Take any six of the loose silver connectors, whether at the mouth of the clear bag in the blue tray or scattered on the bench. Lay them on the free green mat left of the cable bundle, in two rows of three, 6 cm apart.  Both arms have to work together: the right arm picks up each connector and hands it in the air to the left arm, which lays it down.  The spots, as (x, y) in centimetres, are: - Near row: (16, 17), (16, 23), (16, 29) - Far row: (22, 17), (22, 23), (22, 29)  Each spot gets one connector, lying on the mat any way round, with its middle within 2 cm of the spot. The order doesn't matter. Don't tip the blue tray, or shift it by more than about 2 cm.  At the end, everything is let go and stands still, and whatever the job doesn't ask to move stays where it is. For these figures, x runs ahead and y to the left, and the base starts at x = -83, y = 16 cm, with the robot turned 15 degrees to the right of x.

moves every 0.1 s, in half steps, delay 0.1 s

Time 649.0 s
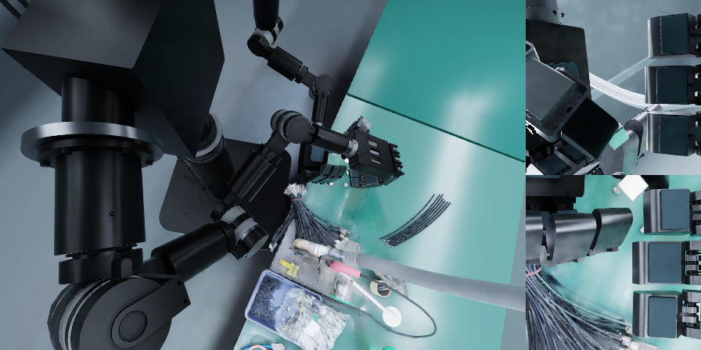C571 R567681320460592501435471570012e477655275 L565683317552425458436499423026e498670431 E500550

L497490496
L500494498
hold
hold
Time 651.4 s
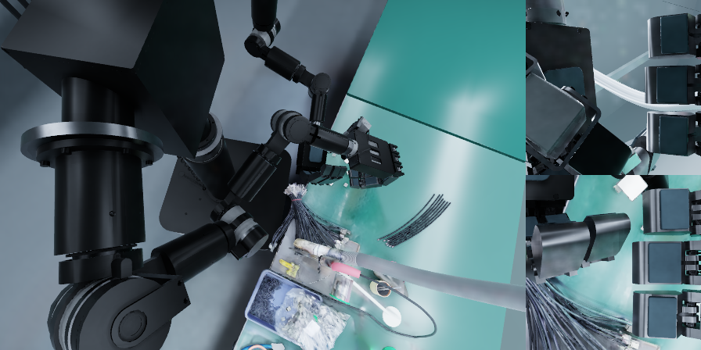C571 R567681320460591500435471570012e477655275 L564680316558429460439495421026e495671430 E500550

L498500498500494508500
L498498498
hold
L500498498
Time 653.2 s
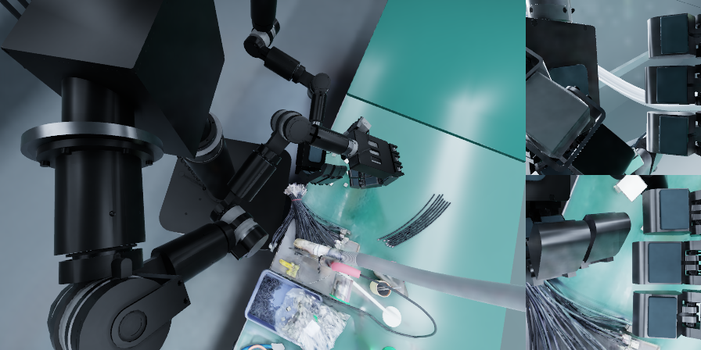C571 R567681320460591500435471570012e477655275 L564680316559429461439493421026e495670429 E500550

hold
hold
L500498500
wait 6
L500502500500500500485
L500502500500500500485
hold
hold
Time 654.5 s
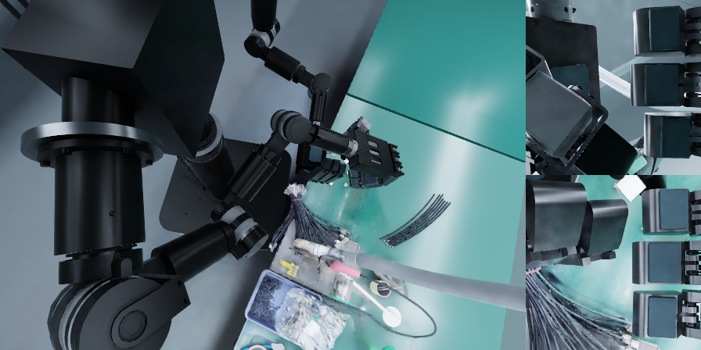C571 R567681320460591500435471570012e477655275 L564679316559429461439492421010e495670429 E500550

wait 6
R500500500500500500514
R500500502500500500514
hold
hold
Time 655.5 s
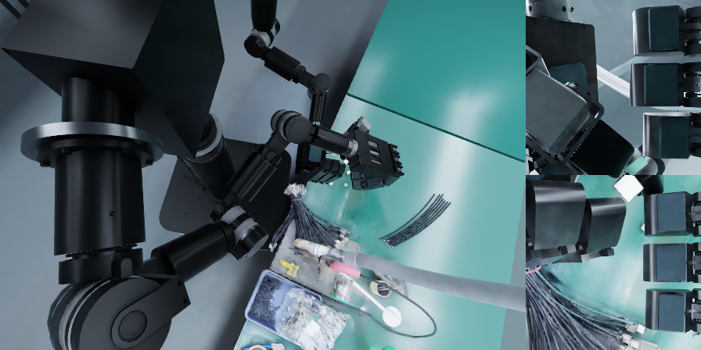C571 R567681320460591500435471570025e477655275 L564680316559430461439493421010e495670429 E500550

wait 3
R500500500
R500498500
R500496498
R500496498e518502486
Re518500486
hold
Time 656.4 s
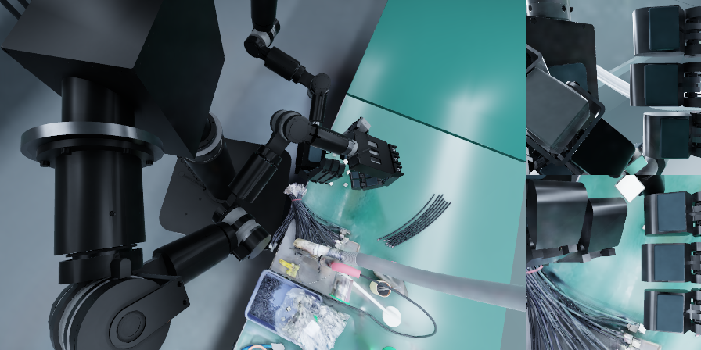C571 R567681320459591500435471570025e478655274 L564680316559430460439493421010e495670429 E500550

hold
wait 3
R501494496
R501490494
R502484491
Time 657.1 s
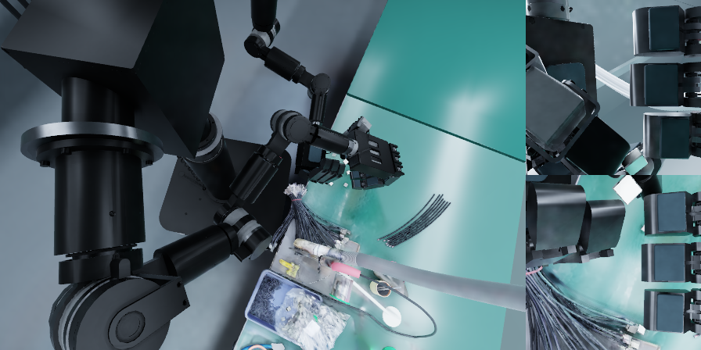C571 R567680320459591500435471570025e479655273 L564680316559430460439493421010e495670429 E500550

R502478491e520496490
R504472489e526494488
R505466485
R502480491
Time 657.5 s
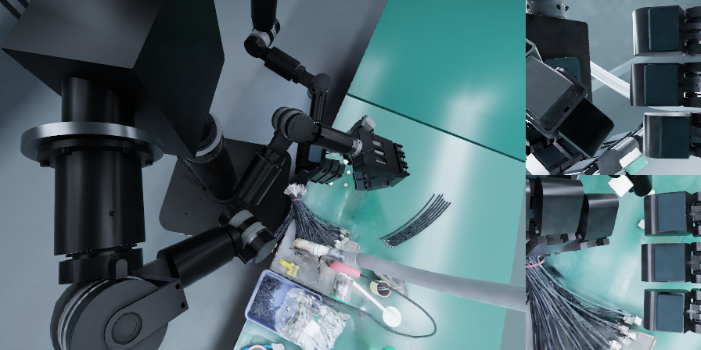C571 R567675317459591500435471570025e482654272 L564680316559430460439493421010e495670429 E500550

R500494500
hold
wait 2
R498492492 L500504510
R495482487 L500508520
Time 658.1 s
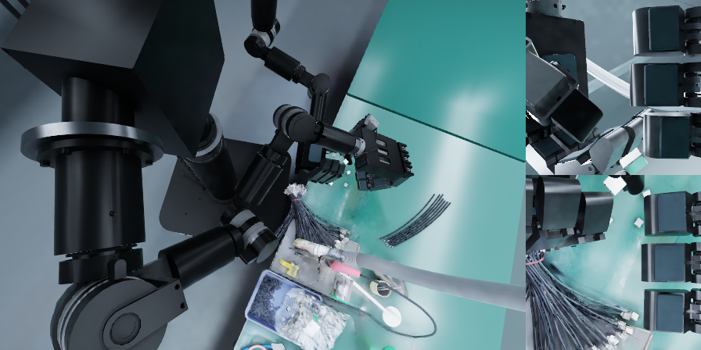C571 R567672316459591500435471570025e483654272 L564680316559429461439492421010e495671430 E500550

R483476467500496500500 L503516532500496508500
R471472449500492500500 L506522540498494519500
R441496435501490494507 L511522534496488538500
R414522428501486487507 L516520527493480555500
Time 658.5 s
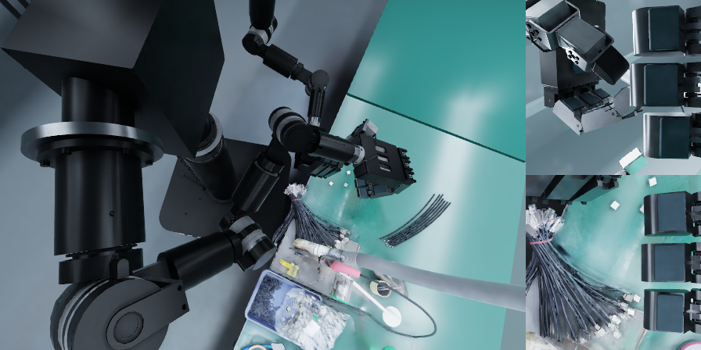C571 R562667308461592499431472567028e480658266 L565684323568436464443485419010e493671433 E500550

R392544432502488479500e386578374 L517518523492480559500
R381556437505492473500e360566345 L515518523492480559500
R378558431501496473500 L517516523492480559500
R379554425499502474500 L517516523492480559500
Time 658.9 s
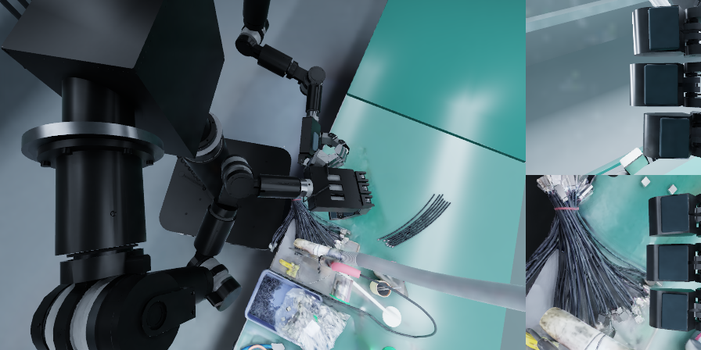C571 R539676294477597499423482561031e456671242 L569688329594473480470460413010e487671431 E500550

R393540405497524484500 L517516523494478558500
R403524387495544495500 L517516523492478559500
R429510411498542498500 L519518521492480559500
R448508437498532500500 L520522518492480559500e502492461
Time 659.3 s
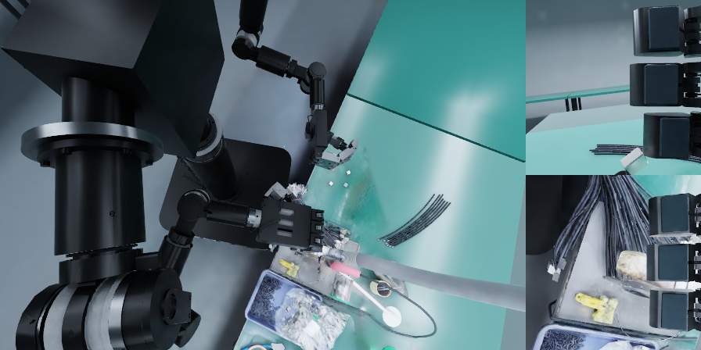C571 R517683275487599502436490576031e432671223 L573693334598520497507449414010e485670426 E500550

R475504470500516500500 L524530516491478557500e509490455
R494502493 L525540511492478559500
Re487496505 L525544511494480559500
Re487496505 L527542513494480559500
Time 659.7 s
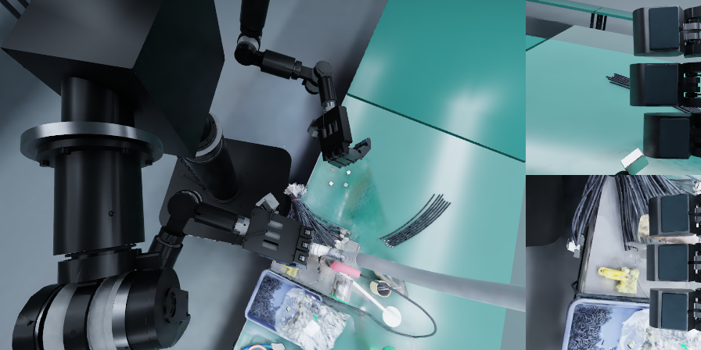C571 R513684269488599504445490583031e426670223 L578702337574566509547458422010e489668418 E500550

L527542511492478559500
L527544511492478559500
L527544513494478559500
L529542510494478559500
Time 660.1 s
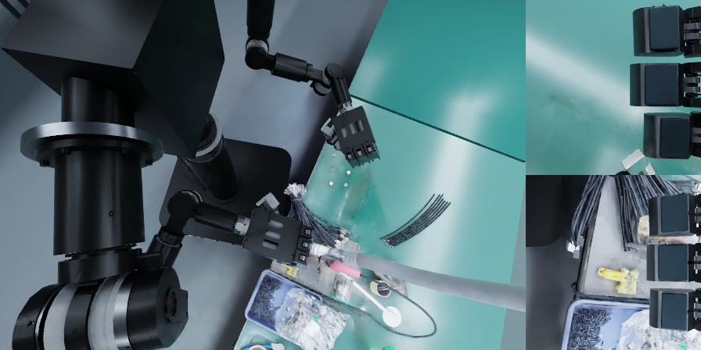C571 R512684269488599504445490583031e425669223 L583712340534593514574483434010e498666412 E500550

L526544509494482550500
L522544508495486542500
L511546502497492523500
L505546497499496506500
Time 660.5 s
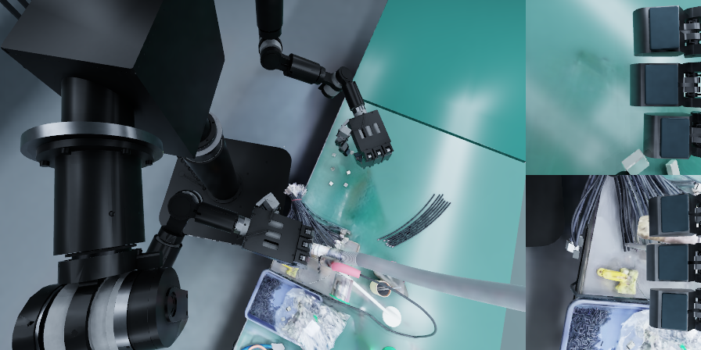C571 R513684269488599504445490583031e425669223 L588722341503599513582505444010e508664410 E500550

L499540496
L499532496
L502520498
L500512500
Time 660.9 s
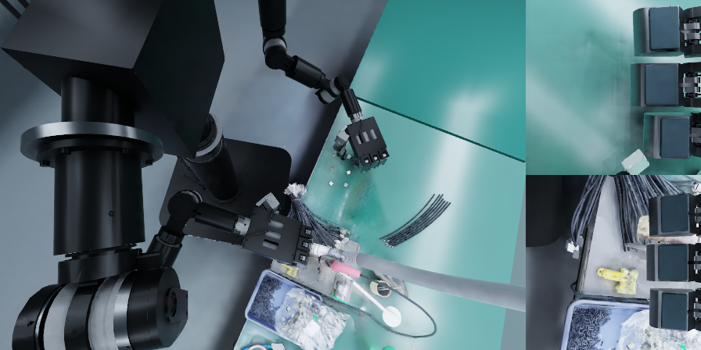C571 R513684269488599504445490583031e425669223 L586729340501599513582506443010e511663410 E500550

L500504500
hold
L500496500500500500514
L500494500500500500514
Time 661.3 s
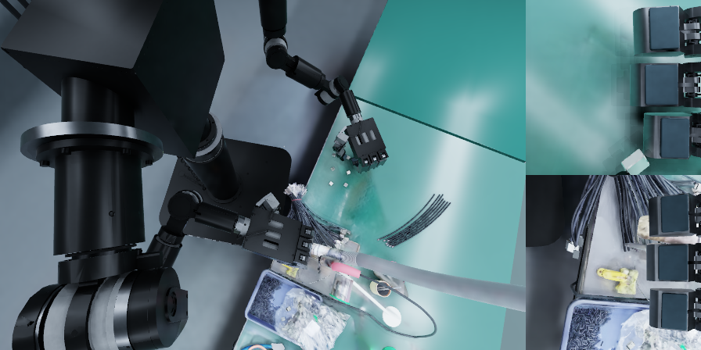C571 R513684269488599504445490583031e425669223 L586730340501599513582506443015e512663410 E500550

L500484502
L500476502
L498456509
L495438515
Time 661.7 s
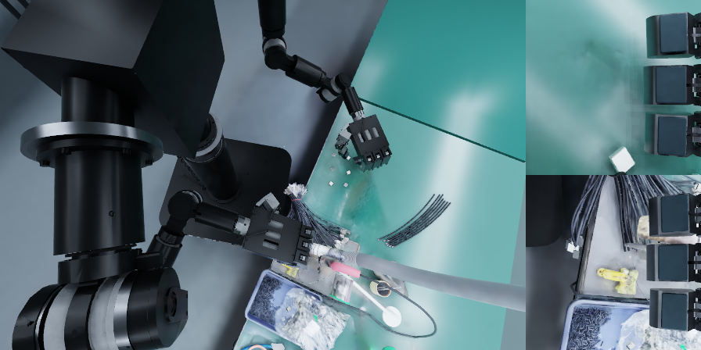C571 R513684269488599504445490583031e425669223 L587725341501599512583506444023e510664410 E500550

L497448515
L499460513
L497480507
L500496502
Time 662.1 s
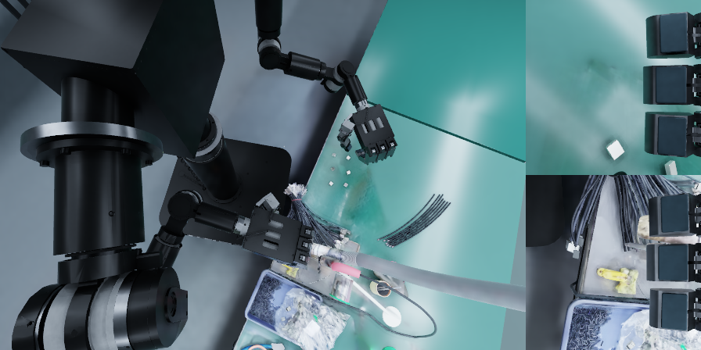C571 R513684269488599504445490583031e425669223 L587715344501599512583506444023e507665411 E500550

hold
hold
hold
hold
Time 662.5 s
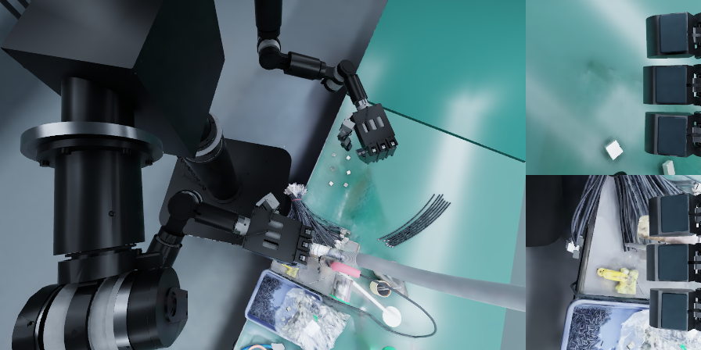C571 R513684269488599504445490583031e425669223 L587715344501599512583506444023e506665411 E500550

hold
hold
hold
hold
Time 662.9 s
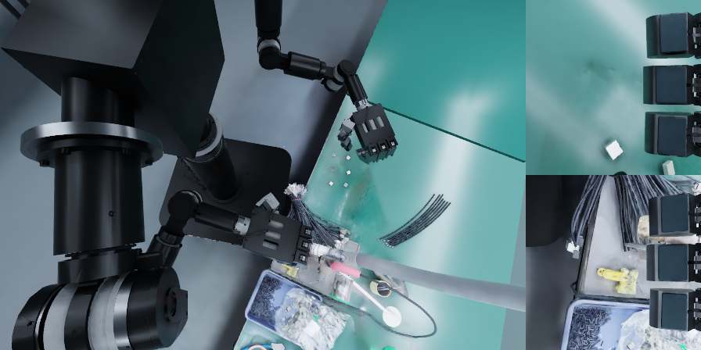C571 R513684269488599504445490583031e425669223 L587715344501599512583506444023e506665411 E500550

hold
hold
hold
hold
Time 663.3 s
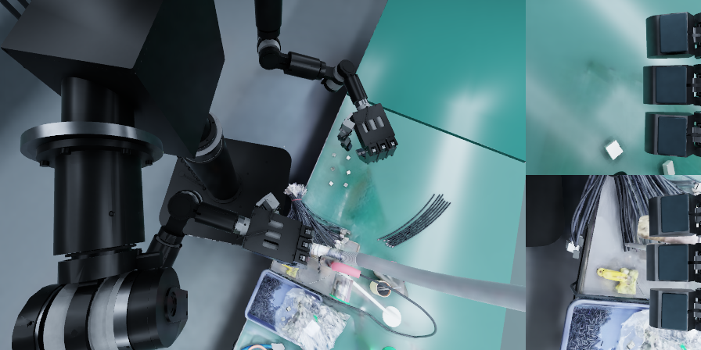C571 R513684269488599504445490583031e425669223 L587715344501599512583506444023e506665411 E500550

done
